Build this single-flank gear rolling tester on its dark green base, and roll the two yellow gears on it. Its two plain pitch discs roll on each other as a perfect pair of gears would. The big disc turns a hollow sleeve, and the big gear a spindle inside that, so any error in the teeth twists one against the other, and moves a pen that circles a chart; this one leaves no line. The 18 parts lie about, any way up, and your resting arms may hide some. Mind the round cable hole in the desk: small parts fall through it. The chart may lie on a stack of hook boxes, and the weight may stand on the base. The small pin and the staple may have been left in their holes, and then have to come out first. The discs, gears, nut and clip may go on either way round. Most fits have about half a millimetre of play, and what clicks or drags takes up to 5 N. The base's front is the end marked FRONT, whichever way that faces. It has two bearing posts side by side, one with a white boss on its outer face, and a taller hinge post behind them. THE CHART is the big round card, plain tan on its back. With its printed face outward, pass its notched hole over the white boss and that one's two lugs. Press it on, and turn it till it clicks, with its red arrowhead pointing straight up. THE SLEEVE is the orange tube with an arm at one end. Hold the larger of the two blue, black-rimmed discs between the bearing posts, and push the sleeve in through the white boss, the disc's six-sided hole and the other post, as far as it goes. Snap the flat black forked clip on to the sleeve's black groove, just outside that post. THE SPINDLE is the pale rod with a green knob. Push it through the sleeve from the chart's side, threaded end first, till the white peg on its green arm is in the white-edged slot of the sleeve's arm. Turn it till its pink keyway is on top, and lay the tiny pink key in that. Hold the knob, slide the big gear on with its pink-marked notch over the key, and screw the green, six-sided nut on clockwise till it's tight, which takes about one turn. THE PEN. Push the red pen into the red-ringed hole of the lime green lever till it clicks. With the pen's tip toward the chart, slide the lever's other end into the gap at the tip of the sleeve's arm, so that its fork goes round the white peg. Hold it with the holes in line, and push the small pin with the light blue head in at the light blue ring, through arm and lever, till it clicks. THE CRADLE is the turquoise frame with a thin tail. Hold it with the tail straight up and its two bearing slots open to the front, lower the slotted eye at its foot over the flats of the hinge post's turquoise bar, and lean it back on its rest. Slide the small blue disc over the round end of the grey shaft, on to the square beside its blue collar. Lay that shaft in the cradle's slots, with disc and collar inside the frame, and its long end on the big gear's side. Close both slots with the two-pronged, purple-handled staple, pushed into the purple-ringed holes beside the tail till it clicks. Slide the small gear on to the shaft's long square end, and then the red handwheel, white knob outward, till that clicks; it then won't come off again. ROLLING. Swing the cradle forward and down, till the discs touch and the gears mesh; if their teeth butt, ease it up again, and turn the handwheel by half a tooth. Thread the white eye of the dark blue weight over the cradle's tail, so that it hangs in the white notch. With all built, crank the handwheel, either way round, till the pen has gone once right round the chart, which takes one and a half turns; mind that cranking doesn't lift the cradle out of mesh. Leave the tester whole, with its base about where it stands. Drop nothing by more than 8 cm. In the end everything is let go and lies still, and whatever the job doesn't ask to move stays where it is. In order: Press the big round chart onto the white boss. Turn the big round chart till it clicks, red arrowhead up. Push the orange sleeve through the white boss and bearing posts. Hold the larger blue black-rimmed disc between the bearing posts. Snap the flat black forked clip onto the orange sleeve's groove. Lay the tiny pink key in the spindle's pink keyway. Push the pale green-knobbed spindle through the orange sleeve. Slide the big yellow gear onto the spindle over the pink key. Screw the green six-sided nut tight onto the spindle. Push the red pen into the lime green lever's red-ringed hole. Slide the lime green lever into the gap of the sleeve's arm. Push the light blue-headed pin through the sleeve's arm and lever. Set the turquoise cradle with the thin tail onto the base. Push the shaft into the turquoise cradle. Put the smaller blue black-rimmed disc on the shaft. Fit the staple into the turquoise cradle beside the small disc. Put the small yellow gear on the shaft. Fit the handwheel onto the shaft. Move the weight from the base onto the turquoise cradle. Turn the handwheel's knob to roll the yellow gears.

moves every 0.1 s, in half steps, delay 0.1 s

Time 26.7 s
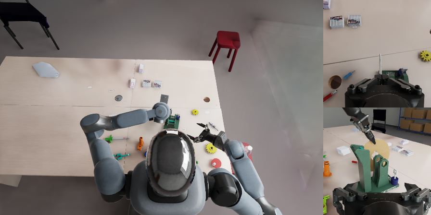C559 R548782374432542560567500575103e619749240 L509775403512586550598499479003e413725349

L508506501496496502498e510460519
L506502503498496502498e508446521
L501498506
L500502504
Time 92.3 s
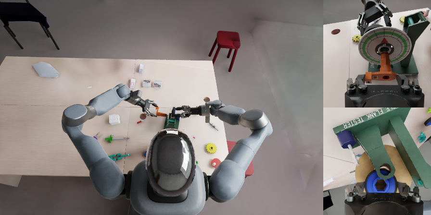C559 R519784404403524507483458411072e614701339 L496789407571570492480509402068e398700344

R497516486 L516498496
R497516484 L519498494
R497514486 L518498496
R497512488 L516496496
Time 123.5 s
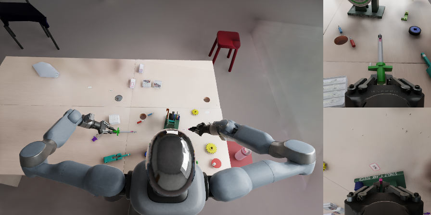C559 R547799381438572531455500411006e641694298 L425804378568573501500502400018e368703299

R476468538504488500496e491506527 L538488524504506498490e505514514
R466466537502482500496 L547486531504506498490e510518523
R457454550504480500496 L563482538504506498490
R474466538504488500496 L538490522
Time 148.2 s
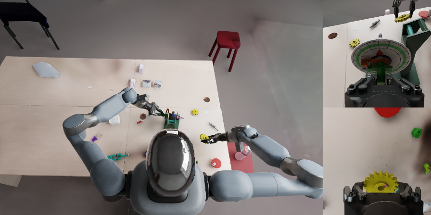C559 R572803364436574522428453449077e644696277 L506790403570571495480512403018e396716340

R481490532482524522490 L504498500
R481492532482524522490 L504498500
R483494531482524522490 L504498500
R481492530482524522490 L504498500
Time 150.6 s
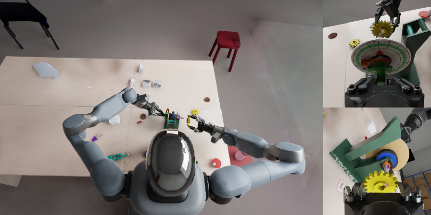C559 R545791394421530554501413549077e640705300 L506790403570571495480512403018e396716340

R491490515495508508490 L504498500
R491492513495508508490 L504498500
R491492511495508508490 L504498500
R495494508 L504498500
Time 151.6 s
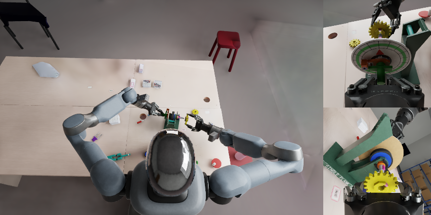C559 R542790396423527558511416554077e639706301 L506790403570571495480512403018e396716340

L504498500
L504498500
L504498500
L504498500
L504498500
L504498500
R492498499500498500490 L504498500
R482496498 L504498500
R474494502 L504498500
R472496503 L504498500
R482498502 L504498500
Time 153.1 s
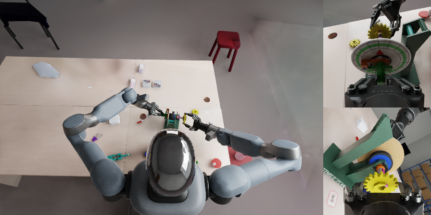C559 R538790398424528559511416553077e638707304 L506790403570571495480512403018e396716340

R476494498 L504498500
R476494498 L504498500
R474494498 L504498500
R474494498 L504498500
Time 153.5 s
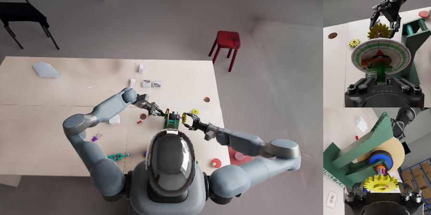C559 R537790398424528559511416553077e638707304 L506790403570571495480512403018e396716340

R476494498 L504498500
R480494498 L504498500
R480494498 L504498500
R482494498 L504498500
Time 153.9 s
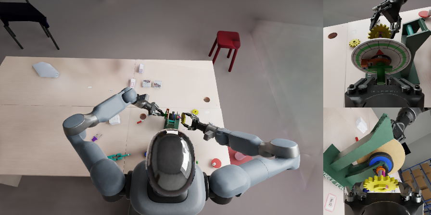C559 R536790398424528559511416554077e638707305 L506790403570571495480512403018e396716340

R482494498 L506498501
R482494498 L506498501
R482494498 L504498500
R482494498 L504498500
R482494498 L506498501
R482494498 L506498501
R482494498 L504498500
R482494498 L504498500
R482494498 L506498501
R482494498 L506498501
R482494498 L504498500
R486494499502500498490 L504498500
R490496499502504496490 L506498501
R494496499500508496490 L506498501
R498498500501510494490 L506498501
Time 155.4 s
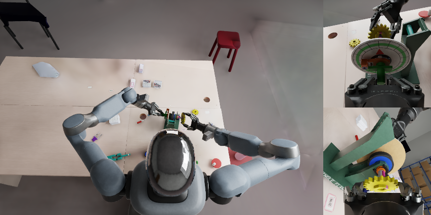C559 R536790398426529561510416553077e638707305 L506790403570571495481512403018e396716340

R496498498 L506498501
R496496498 L506498501
R496498500 L504498500
R496498500 L504498500
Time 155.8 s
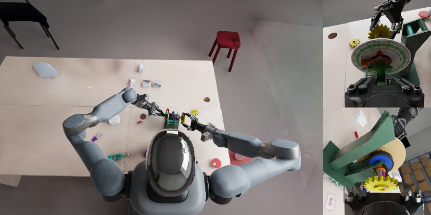C559 R536790398429531564510415552077e638707304 L506790403570571495480512403018e396716340

R496498500 L504498500
R496498500 L504498500
R496498500 L504498500
R496498500 L504498500
R496498500 L504498500
R496498500 L504498500
R496498500 L504498500
R496498500 L504498500
R496498500 L504498500
R494498499498502498490 L504498500
R490498499498508496490 L504498500
R490496499 L504498500
R492494497 L504498500
R496496500
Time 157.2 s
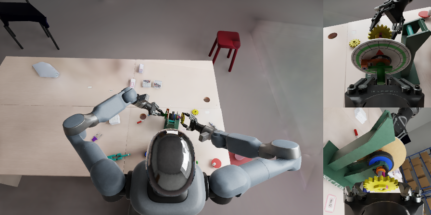C559 R535790399433533566510415552077e638707304 L506790403570571495480512403018e396716340

R496496502
R498498502
R496500502
R496500502
R496500500
R494498497
R494498497
R492498499
R490498501
R488498501
R486498503
R486498501 L504498500
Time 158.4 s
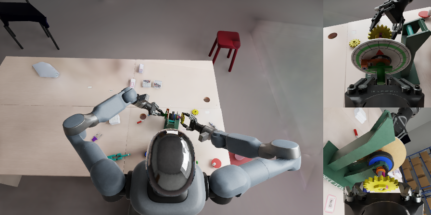C559 R534790399433533566511416552077e638707304 L506790403570571495480512403018e396716340

R490496501 L504498500
R494498499 L504498500
R494498499 L504498500
R494498499 L504498500
R494498499 L504498500
R494498499 L504498500
R494498499 L504498500
R494498499 L504498500
R494498499 L504498500
R494498499 L504498500
R494498499 L504498500
R494498499 L504498500
R496498500498504498490 L504498500
R500498500498510496490 L504498500
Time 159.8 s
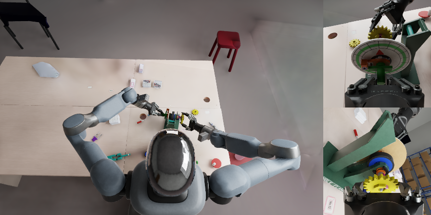C559 R534790399433533567511416553077e638707305 L506790403570571495480512403018e396716340

R502498498499512494490 L504498500
R504500496497512494490
R502498496498506496490
hold
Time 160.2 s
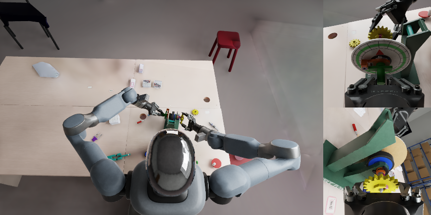C559 R534790399440537571511416553077e638707305 L506790403570571495480512403018e396716340

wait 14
R500500502
R500500504
R500502504
R500504502
R498504502
R498504500
R498502498
hold
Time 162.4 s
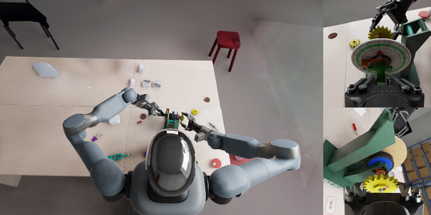C559 R534790399440537571511416553077e638707305 L506790403570571495480512403018e396716340

R500498500
R498500502
R494502501
R494502501
R492502503
R496500504
hold
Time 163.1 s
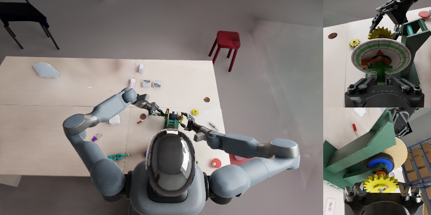C559 R533790399440537571510416553077e638707305 L506790403570571495480512403018e396716340

hold
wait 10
R494500501
R490500501
R488500503500502498490
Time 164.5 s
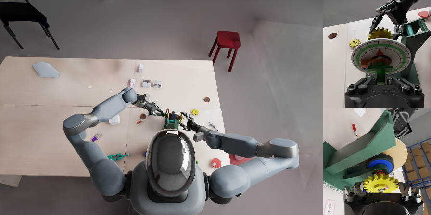C559 R532790399440537571511416553077e637708306 L506790403570571495480512403018e396716340

R490502503
R488500503
R490500503
R496500502
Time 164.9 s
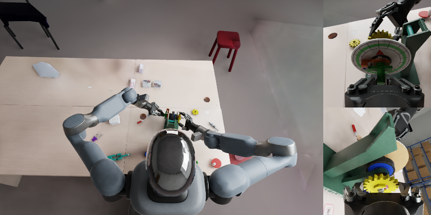C559 R529790400441538572510416553077e636709308 L506790403570571495480512403018e396716340

hold
hold
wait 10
R498500500500500500514
R498500500500500500509
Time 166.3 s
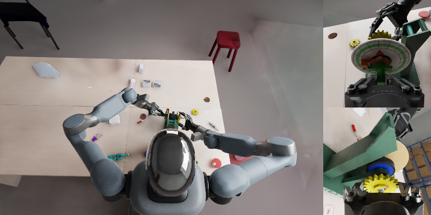C559 R529790400441538572511416553077e636709308 L506790403570571495480512403018e396716340

R498500500500500500507
hold
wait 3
R518490478
R534480457
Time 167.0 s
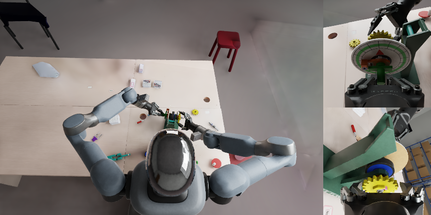C559 R529790400441537572511416553084e636709309 L506790403570571495480512403018e396716340

R537484443507492493460
R530488440513484487460
R525504446514480481468
R518512454516478477486
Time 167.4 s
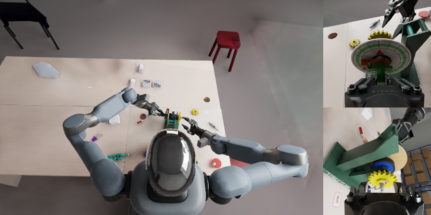C559 R537787389439537570501412547052e641704296 L506790403570571495480512403018e396716340

R514512459518476478500
R516514457518476478500
R520514460518478478500
R522516462518478478500
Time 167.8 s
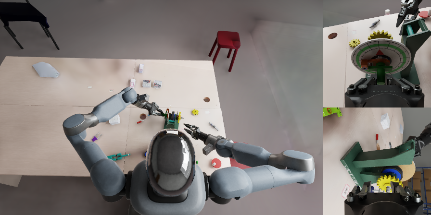C559 R539789380433538564478408533043e643701289 L506790403570571495480512403018e396716340

R522516462520478478500
R522514462520478476500e506496462
R520516460518478476500
R520514460518480478500
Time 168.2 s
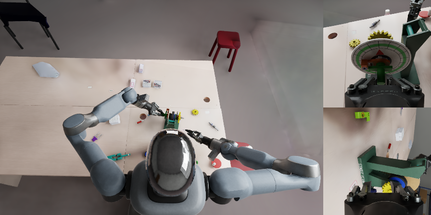C559 R543792371430541558458410513043e644700282 L506790403570571495480512403018e396716340

R518514459518478478500
R516514457518478478500
R516514457518478478500
R516512457518478478500
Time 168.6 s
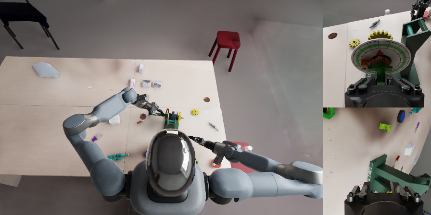C559 R547795363428546552443418492043e644698276 L506790403570571495480512403018e396716340

R516512459518478480500
R516512459518478480500
R516514459518478478500
R516512459518478478500
